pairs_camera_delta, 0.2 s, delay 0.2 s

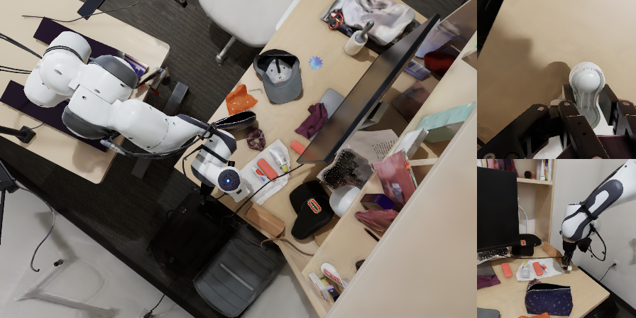R -37 78 1299, -2 4 100, 13 -99 4, 30. Camera 1360, 0 -5 -100

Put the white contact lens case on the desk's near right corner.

position x=-75 y=-28 z=-2 rotation rx=-0.2 ry=-1.3 rz=-40.6 grip=-29
